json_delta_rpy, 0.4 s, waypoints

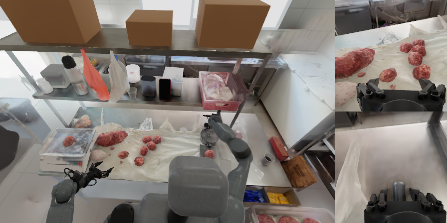R 800 -322 17, 51 -5 -86, -11 -99 -1, 50. L 303 439 193, 76 -33 -56, -40 -92 -1, 89. Camera -116 35 1145, 70 2 -72, 5 -100 1

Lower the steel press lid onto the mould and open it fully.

{"right": {"position": {"x": 0.3, "y": -1.0, "z": -7.4}, "rotation": {"roll": -0.3, "pitch": 0.0, "yaw": -0.1}}}
